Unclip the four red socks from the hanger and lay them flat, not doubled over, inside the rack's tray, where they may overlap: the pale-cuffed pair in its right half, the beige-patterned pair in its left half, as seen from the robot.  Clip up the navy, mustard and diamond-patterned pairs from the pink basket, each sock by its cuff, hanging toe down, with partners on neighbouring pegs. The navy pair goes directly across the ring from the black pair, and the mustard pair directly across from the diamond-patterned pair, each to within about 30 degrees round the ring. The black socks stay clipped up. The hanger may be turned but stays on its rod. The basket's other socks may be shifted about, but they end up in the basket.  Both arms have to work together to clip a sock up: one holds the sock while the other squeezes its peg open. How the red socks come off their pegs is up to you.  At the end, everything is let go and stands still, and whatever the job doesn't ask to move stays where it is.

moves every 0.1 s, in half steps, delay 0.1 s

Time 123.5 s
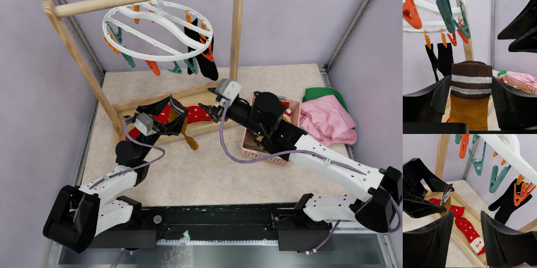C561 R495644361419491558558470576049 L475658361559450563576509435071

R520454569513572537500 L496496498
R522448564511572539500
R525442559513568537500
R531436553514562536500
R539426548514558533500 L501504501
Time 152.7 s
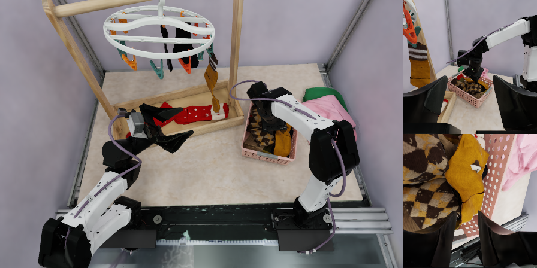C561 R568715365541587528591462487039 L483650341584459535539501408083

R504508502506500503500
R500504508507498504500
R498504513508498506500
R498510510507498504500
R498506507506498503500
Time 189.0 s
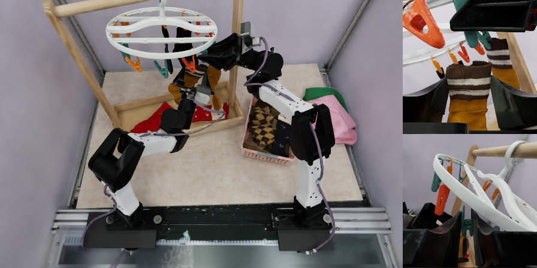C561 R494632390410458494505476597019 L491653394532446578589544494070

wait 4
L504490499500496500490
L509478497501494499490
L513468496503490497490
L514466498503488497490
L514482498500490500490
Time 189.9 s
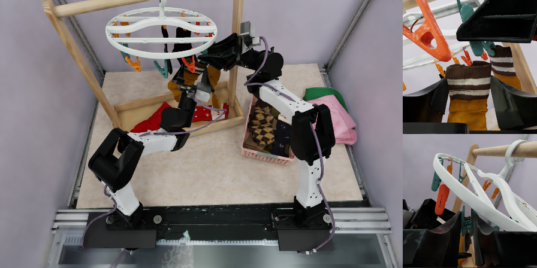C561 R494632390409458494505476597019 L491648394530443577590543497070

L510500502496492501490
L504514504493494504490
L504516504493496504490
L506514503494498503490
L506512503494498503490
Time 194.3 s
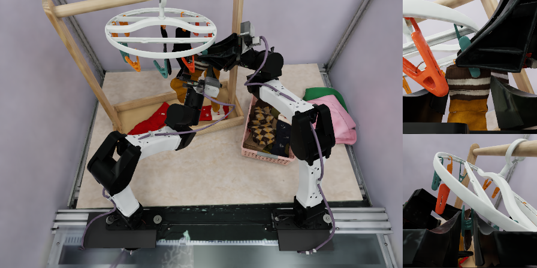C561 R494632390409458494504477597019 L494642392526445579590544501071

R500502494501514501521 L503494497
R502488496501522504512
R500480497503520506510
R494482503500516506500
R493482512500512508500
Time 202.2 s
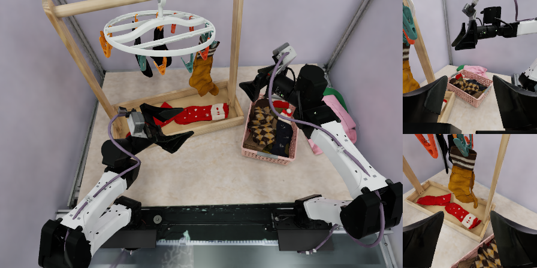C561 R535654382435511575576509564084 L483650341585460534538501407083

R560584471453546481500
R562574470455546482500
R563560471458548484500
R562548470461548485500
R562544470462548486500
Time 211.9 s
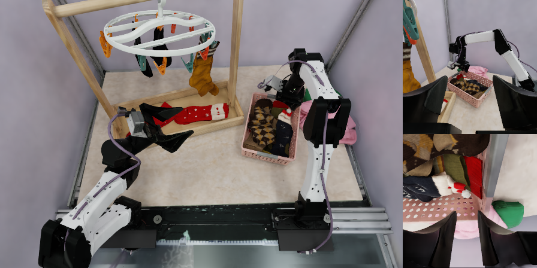C561 R588718400490599504527499596038 L483649341584459535539501408083

R496524487493498504500
R499528490
R498534489
R498538489
R497534491
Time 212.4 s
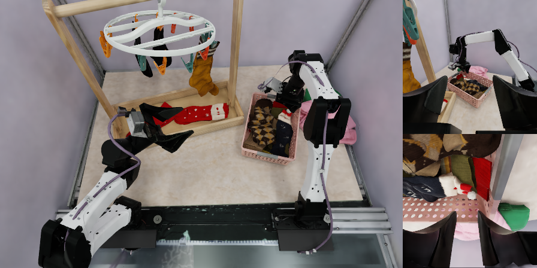C561 R587719398489599500526503596038 L483649341584459535539501408083

R499526496
R499518499
R497512500
R499512499
R497512497
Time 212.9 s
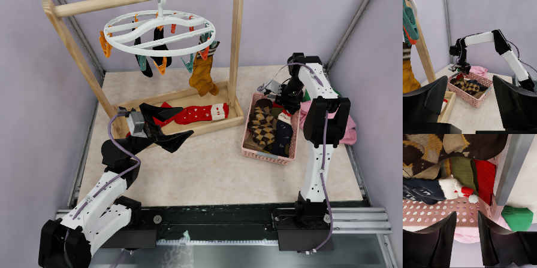C561 R587722398489599500526503596038 L483649341584459535539501408083

R497510497
R499506499
hold
hold
hold
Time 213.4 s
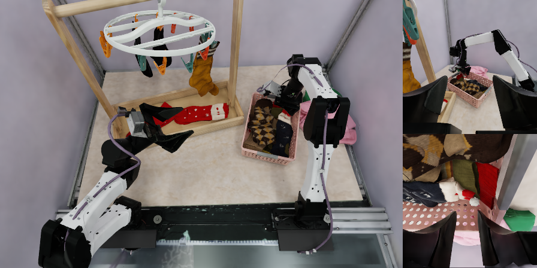C561 R587723397488599499526504596038 L483649341584459535539501408083

hold
R506504503504500499500
R511508506507500496500
R510518507507500496500
R507512510509500497500
R507508513510500496500
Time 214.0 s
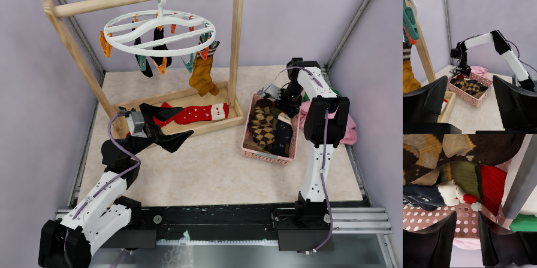C561 R587728397488599498526505596038 L483649341584459535539501408083

R505500511509500497500
R504496510509500497500
R504496510509500497500
R504500510509500497500
R504500513509500497500
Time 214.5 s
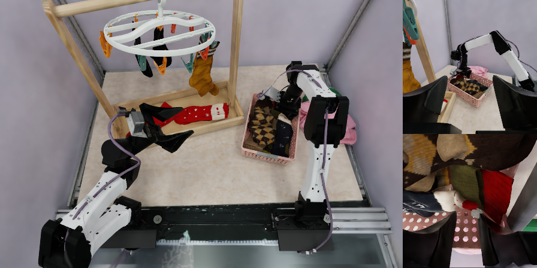C561 R588732396488599498526505596038 L483649341584459535539501408083

R500498514509500497500
R499492517510500499500
R499492517510500499500
R499490517510500499500
R498488516509498497500
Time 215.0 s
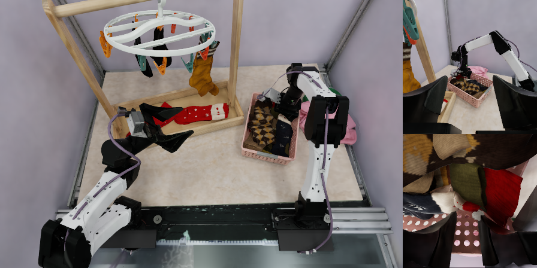C561 R588733396488599498527505596038 L483649341584459535539501408083

R497488517509498497500
R498488516510500499500
R501488516509500497500
R500488514509500497500
R501488510507500499500
R501488507
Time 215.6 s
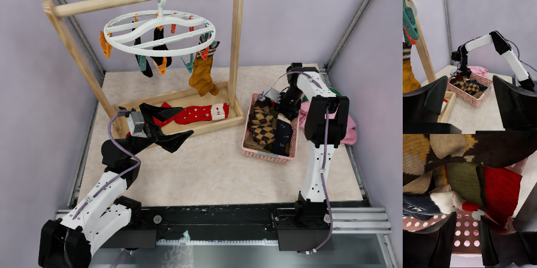C561 R588733397488599501527502596038 L483649341584459535539501408083

R500490503
R500494500
R500498494
R500502492
R500502492
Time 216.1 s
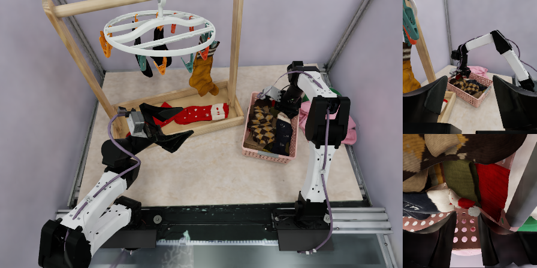C561 R589731399489599504527499596038 L483649341584459535539501408083

R499502493
R499502493
R499502493
R499502493
R499502493
R500502494
R497508494
R496512496
R496518496
R496522496
R497518497
R498512504
R498506507
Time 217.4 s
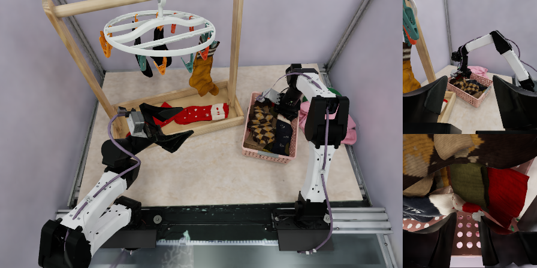C561 R588734396489599501526502597038 L483649341584459535539501408083

R497506508
R498506507
R498506507
R498504507
R497504508
R497502508
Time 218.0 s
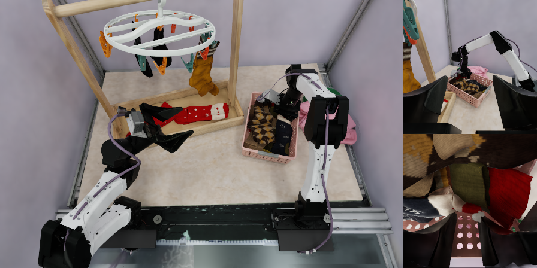C561 R588734396490599501526501597038 L483649341584459535539501408083

R497502508
R497502506
R497502503
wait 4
R499502501500500500506
R499502501500500500506
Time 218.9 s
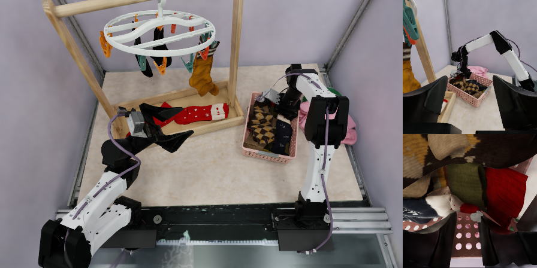C561 R588734397490599503526500596039 L483649341584459535539501408083

R499502501500500500505
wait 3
R497506500
R494512500
R494512500
R496512498
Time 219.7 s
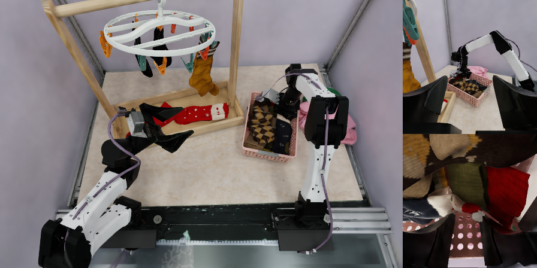C561 R588734398489599504526499596043 L483649341584459535539501408083

R499512496
R500512494
R500512494
R500510494
R500510494
R500510494
R499508496
R499508496
R499508496
R499508496
R499508496
R499508496
R499508496
R499508496
R499508496
R499508496
R499504490496500501490
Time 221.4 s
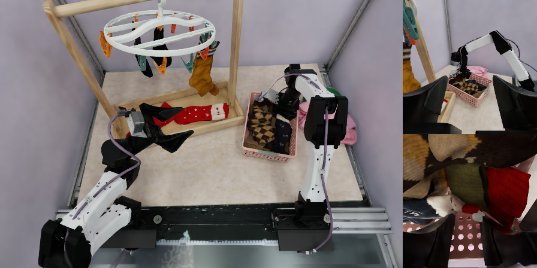C561 R587734398490599504527499596043 L483649341584459535539501408083

R498500483496500501490
R495490474496500501492
R493480463
R487470451494500503504
R485460443493500501500
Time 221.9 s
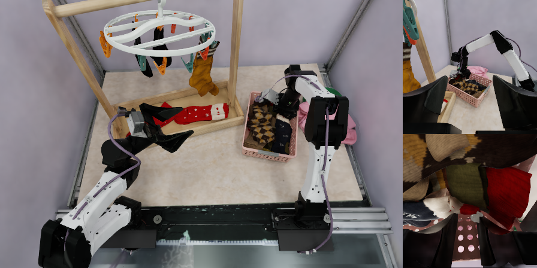C561 R587735398490599507526496596034 L483649341584459535539501408083

R486462447491500503500
R491464462494500503500
R498466474494502503500
R501466477
R501466477
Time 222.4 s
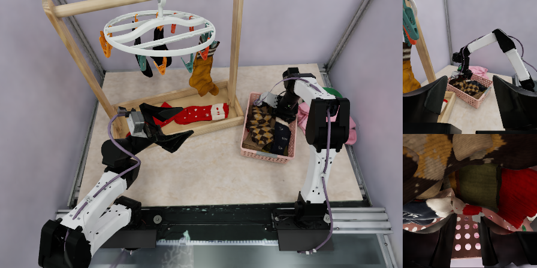C561 R586734394490599505525497597037 L483649341584459535539501408083

R501466477
R499466479
R501468483
R502476490
R506488500
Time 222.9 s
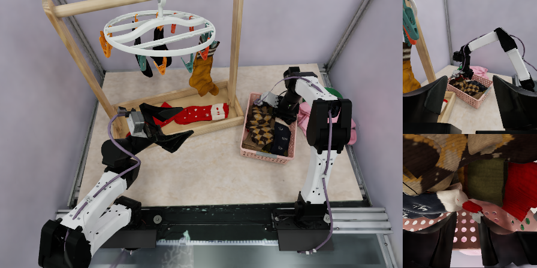C561 R585731391489599502526501597037 L483649341584459535539501408083

R507494510
R507496516506500497500
R505496517507500499500
R505498517506500497500
R505500511
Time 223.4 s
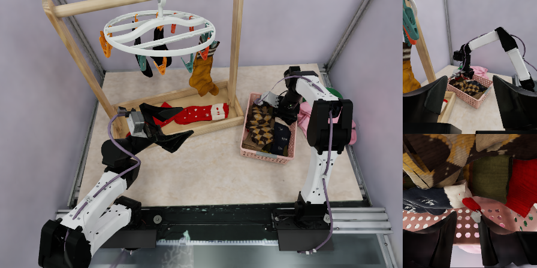C561 R585730390488599501526502597037 L483649341584459535539501408083

R504500510
R504504507
R504504504
R504504504
R503504503
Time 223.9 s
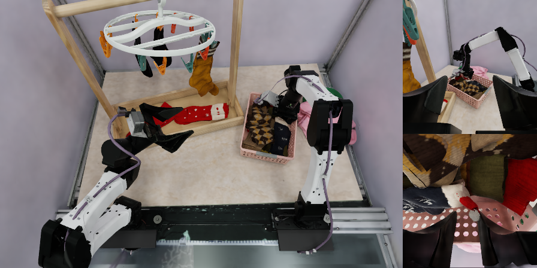C561 R585729391489599502526501597037 L483649341584459535539501408083

R501504501
R500504500
R499504499
R500504497
R500504497
R500504497
R499504499
R499504499
R500504497
R497504503
R493506507
R488506511
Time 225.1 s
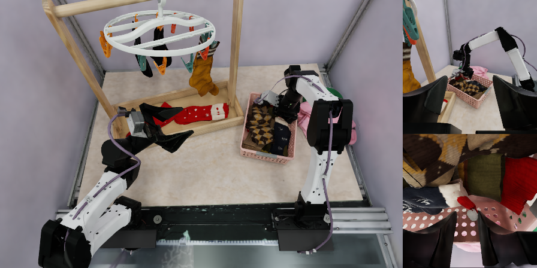C561 R585729391490599503526500597037 L483649341584459535539501408083

R491506511
R491504505
R492510500
R492514497
R492516497
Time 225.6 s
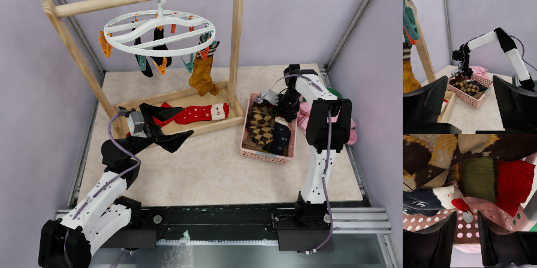C561 R585730393490599504526499597037 L483649341584459535539501408083

R492516497
R492516494
R492514494
R492514491
R493514493
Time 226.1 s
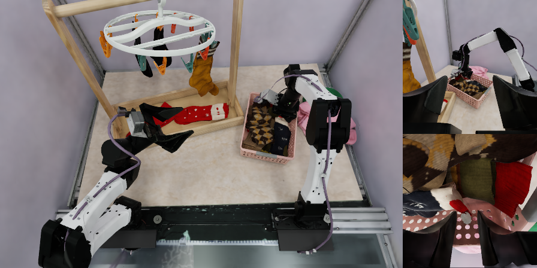C561 R585730394490599504526499597037 L483649341584459535539501408083

R496510493
R499508493
R500504494
R502502496
hold
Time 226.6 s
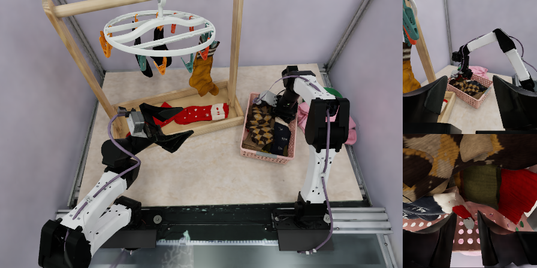C561 R584732393490599502526500597037 L483649341584459535539501408083

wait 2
R500500497501500501495
R499500493501500501495
R499494490501500501487
R496482493503500500491
R496472496504500502483
